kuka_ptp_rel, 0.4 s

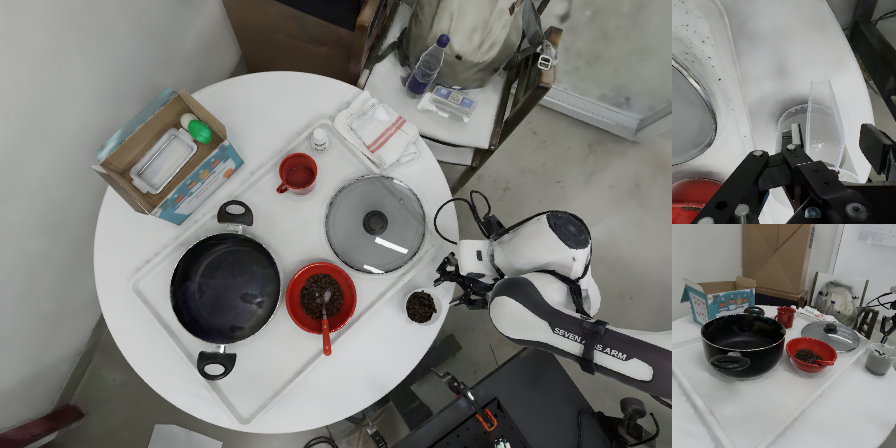R joints -91 51 47 -129 -36 141 -112, 382 -211 73, -4 41 -91, -100 -9 0, 50. Camera 508 5 981, 15 -10 -98, -56 -83 0

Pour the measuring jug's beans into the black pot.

PTP_REL {A1 0.30, A2 -0.05, A3 -0.24, A4 0.03, A5 0.25, A6 0.20, A7 -0.06}
